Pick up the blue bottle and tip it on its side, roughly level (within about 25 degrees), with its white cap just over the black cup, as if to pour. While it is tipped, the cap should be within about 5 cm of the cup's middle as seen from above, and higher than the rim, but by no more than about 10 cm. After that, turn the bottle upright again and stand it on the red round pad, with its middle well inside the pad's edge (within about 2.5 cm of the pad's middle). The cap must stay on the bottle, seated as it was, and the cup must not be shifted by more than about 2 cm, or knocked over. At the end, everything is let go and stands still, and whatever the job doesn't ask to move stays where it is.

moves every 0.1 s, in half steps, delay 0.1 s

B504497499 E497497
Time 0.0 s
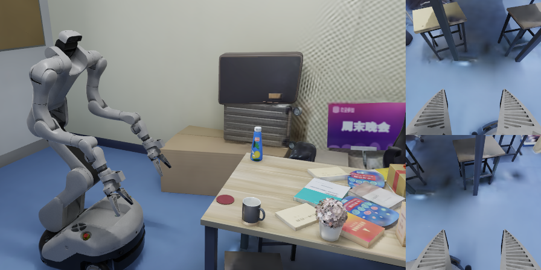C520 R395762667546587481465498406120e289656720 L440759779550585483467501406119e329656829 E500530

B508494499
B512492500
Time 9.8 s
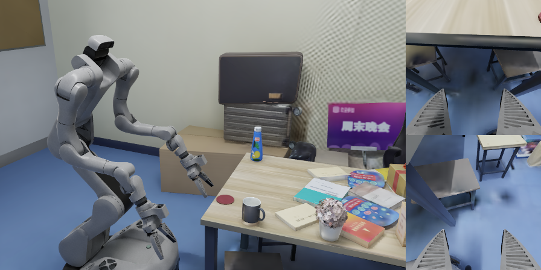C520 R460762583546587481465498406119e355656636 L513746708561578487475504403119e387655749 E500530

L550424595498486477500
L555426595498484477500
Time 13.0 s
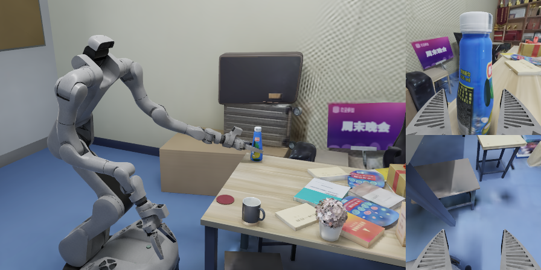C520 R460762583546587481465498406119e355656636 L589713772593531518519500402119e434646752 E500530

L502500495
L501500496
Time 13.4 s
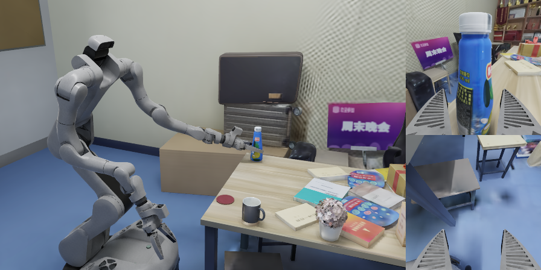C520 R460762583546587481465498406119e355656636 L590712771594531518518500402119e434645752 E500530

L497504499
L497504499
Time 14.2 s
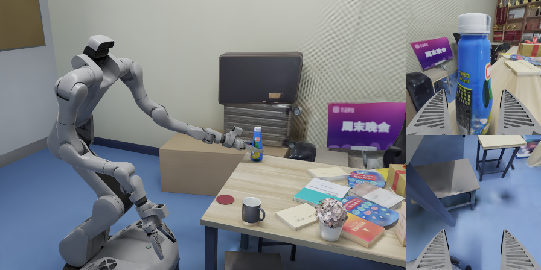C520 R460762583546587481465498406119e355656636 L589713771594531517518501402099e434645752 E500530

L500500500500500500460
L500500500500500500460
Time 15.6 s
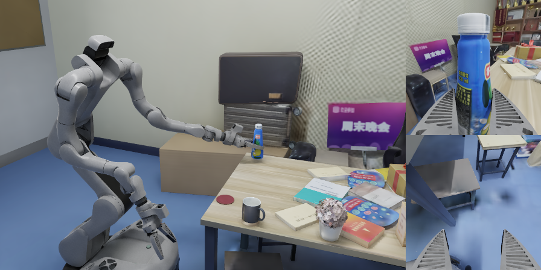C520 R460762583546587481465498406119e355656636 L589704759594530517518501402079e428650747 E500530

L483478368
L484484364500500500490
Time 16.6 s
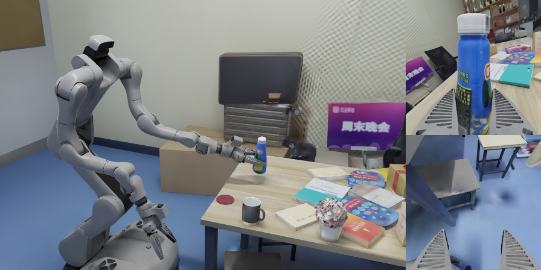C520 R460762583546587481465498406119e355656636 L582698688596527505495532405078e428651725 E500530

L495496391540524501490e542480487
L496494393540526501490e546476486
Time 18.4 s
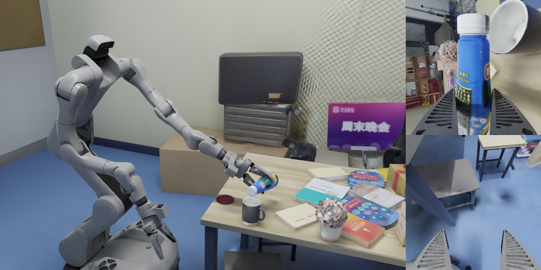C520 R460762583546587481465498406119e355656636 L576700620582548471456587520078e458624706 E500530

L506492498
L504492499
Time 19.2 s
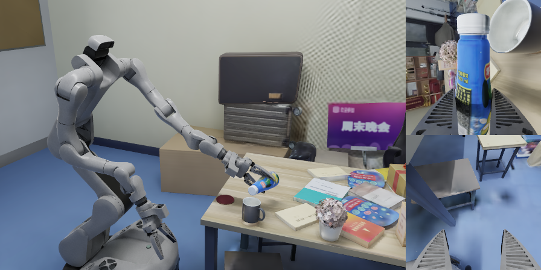C520 R460762583546587481465498406119e355656636 L576699620583548470457588520078e458624706 E500530

L492498503491496503490
L487498505480494509490
L471510521466488516490
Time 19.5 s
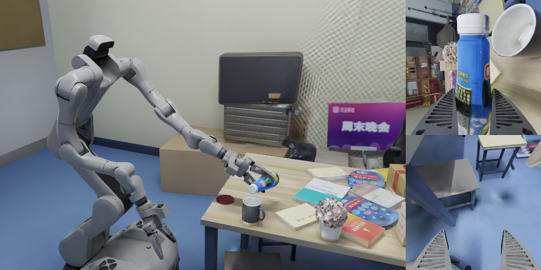C520 R460762583546587481465498406119e355656636 L576697619582547468455588513078e457627709 E500530

L459516529455484522490
L447520536451484524490
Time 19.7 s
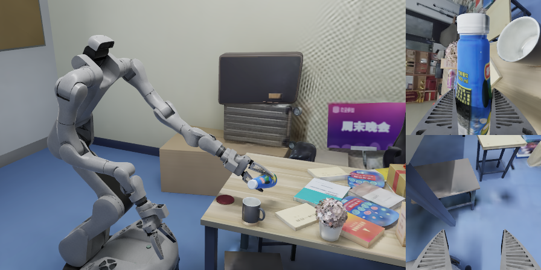C520 R460762583546587481465498406119e355656636 L572696621580547464448585495078e454632715 E500530

L439518537449484524490
L432522537447484525490
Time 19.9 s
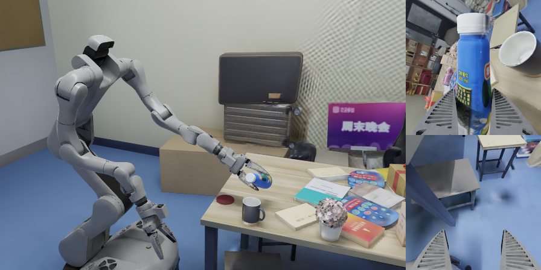C520 R460762583546587481465498406119e355656636 L568696624579546460442578476078e448639722 E500530

L427522534447484525490
L423524534447486525490
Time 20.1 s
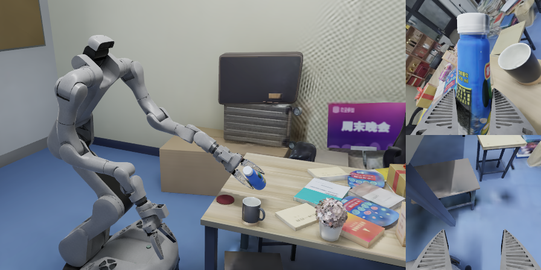C520 R460762583546587481465498406119e355656636 L562696628578544455438566458078e440645728 E500530

L422524532447486525490
L421526530447486525490
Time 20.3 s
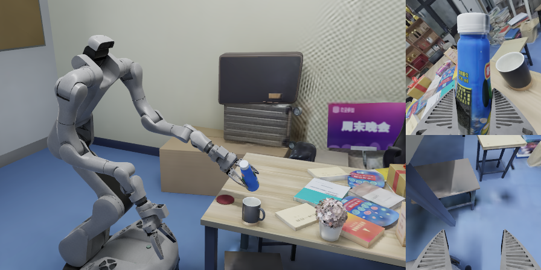C520 R460762583546587481465498406119e355656636 L555697631577541451436551443078e430650733 E500530

L423526529445484526490
L425528529445484526490
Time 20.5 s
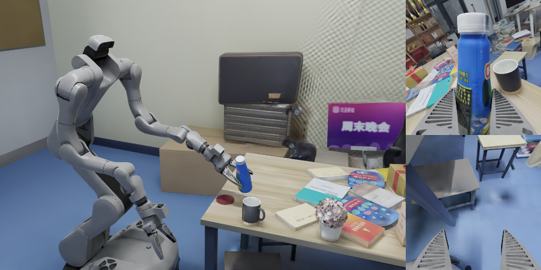C520 R460762583546587481465498406119e355656636 L549698634576538447436533431078e420654736 E500530

L427530528447484523490
L428540530460488518490
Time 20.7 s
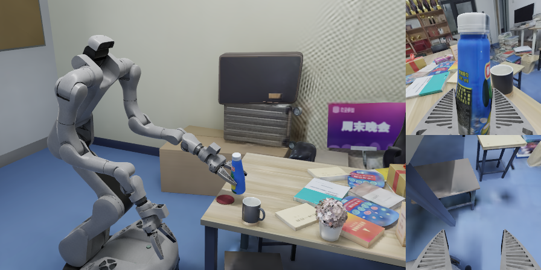C520 R460762583546587481465498406119e355656636 L541701638577532444439510422078e408656737 E500530

L426548530475494513490
L445548524487498507490
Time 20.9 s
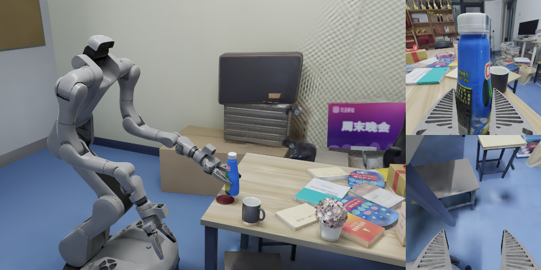C520 R460762583546587481465498406119e355656636 L536703640577531443440503420078e404657738 E500530

L465548515
L482540509
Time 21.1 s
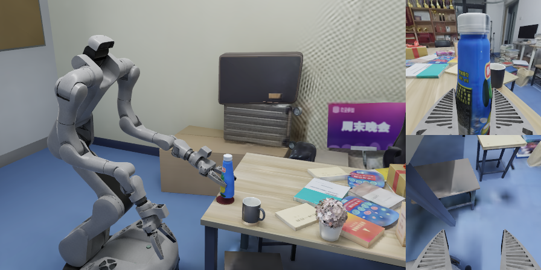C520 R460762583546587481465498406119e355656636 L532708641576530443440501420078e401657739 E500530

L492530507
L496516506
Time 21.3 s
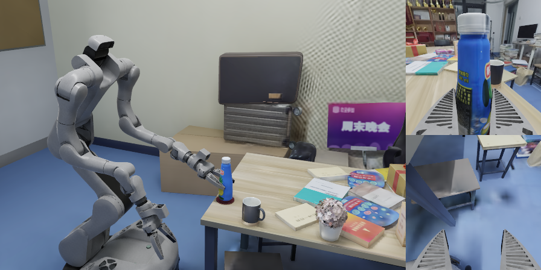C520 R460762583546587481465498406119e355656636 L531711641576530443440501420078e400657740 E500530

L499506504
L501502504
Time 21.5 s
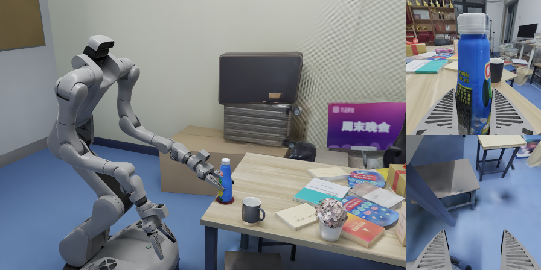C520 R460762583546587481465498406119e355656636 L531711641576530443440501420078e400657740 E500530

L501502504
L501502504
L501502504
hold
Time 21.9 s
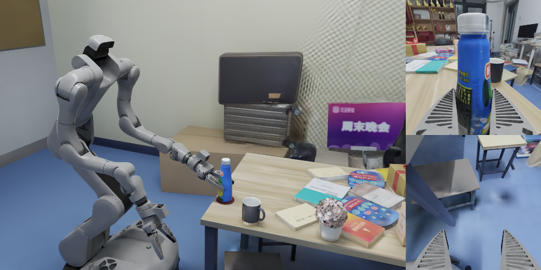C520 R460762583546587481465498406119e355656636 L531711642576530443440501420078e400657740 E500530

hold
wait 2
L500502500500500500531
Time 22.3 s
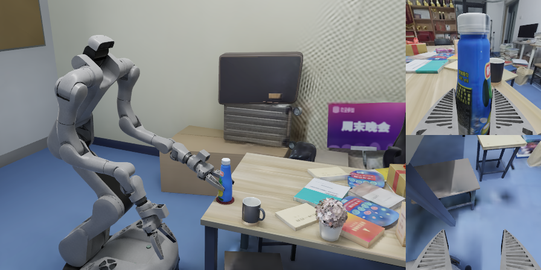C520 R460762583546587481465498406119e355656636 L531711642576531443440501420078e400657740 E500530

L500500500500500500531
L500500500500500500527
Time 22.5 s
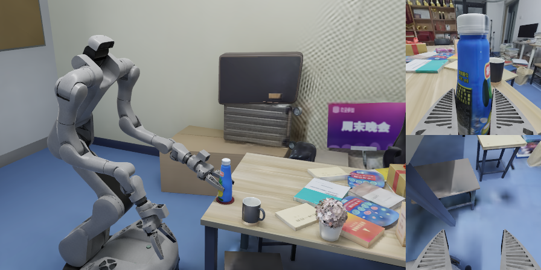C520 R460762583546587481465498406119e355656636 L531711642576531443440501420102e400657740 E500530

L500498500500500500505
hold
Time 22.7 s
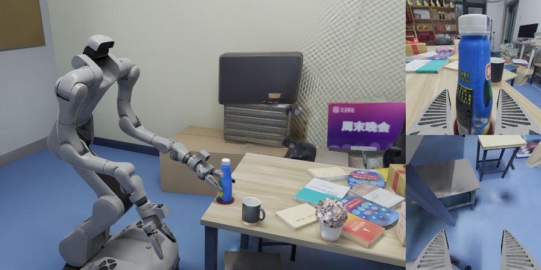C520 R460762583546587481465498406119e355656636 L531711642576530443440501420107e400657740 E500530

hold
hold
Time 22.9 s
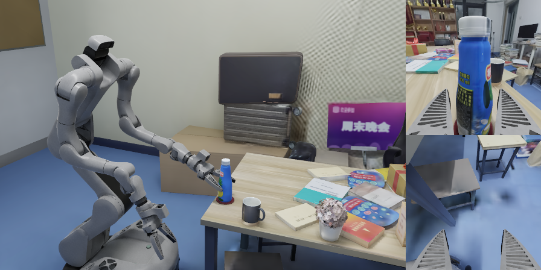C520 R460762583546587481465498406119e355656636 L531711642576530443440501420107e400657740 E500530

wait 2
L484502510
L473500520
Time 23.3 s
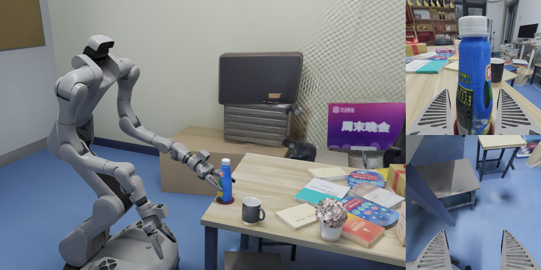C520 R460762583546587481465498406119e355656636 L530710642576530443440501420107e399657740 E500530

L446498538
L425492552
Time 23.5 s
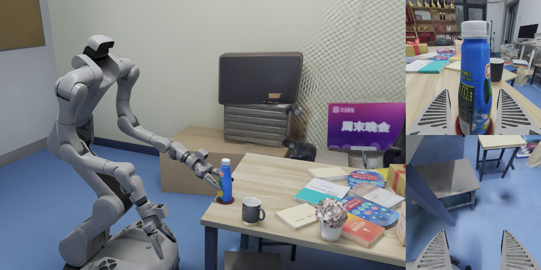C520 R460762583546587481465498406119e355656636 L527709646577530443440501420107e394656743 E500530

L424492550
L434490540
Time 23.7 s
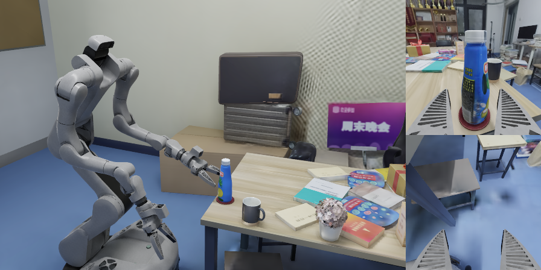C520 R460762583546587481465498406119e355656636 L519707651577530443440501420107e387655747 E500530

L451490528
L463494522
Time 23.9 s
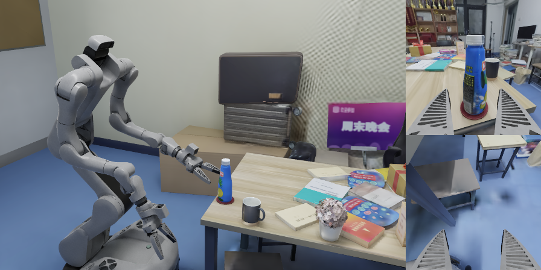C520 R460762583546587481465498406119e355656636 L515706655577530443440501420107e382654750 E500530

L473496514
L480496509
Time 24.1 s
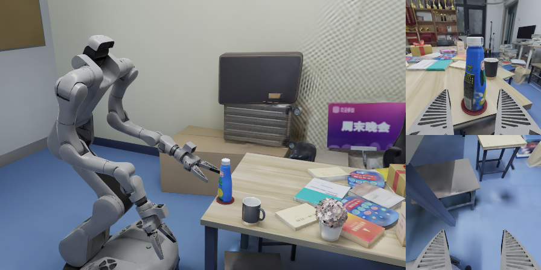C520 R460762583546587481465498406119e355656636 L512705656577530443440501420107e380653752 E500530

L489500504
L494502500
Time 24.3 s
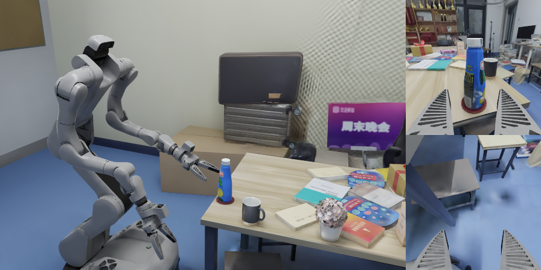C520 R460762583546587481465498406119e355656636 L511705657577530443440501420107e379652753 E500530

L495502498
L495502498
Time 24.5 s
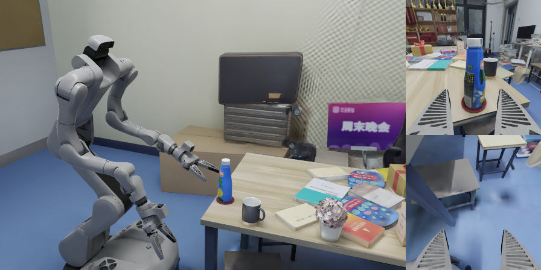C520 R460762583546587481465498406119e355656636 L511705657577530443440501420107e378652753 E500530

L497502497
L497502497
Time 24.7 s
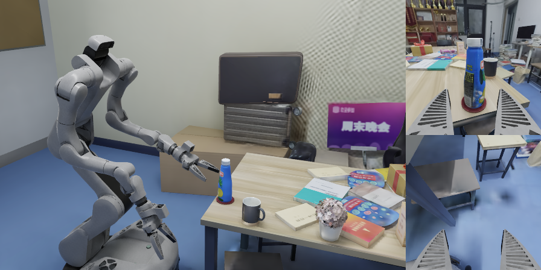C520 R460762583546587481465498406119e355656636 L511705657577530443440501420107e378652753 E500530

hold
hold
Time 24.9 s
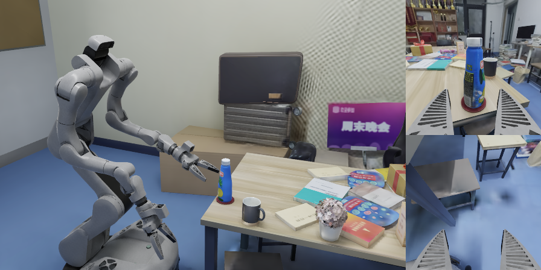C520 R460762583546587481465498406119e355656636 L511705657576530443440501420107e378652753 E500530

hold
hold
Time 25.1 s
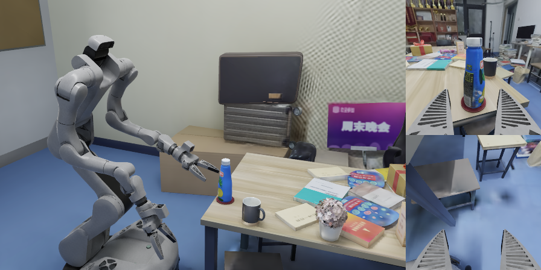C520 R460762583546587481465498406119e355656636 L511705657576530443440501420107e378652753 E500530

hold
hold
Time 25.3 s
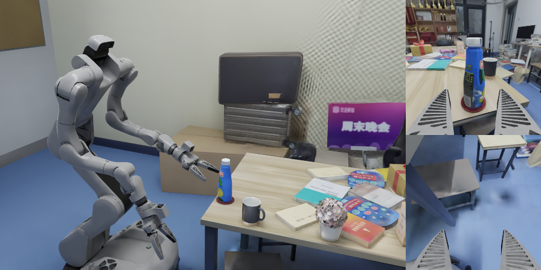C520 R460762583546587481465498406119e355656636 L511705657576530443440501420107e378652753 E500530

hold
hold
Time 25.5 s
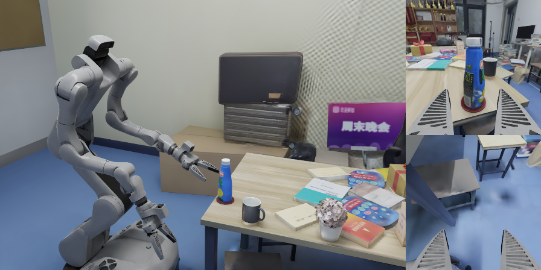C520 R460762583546587481465498406119e355656636 L511705657576530443440501420107e378652753 E500530

done
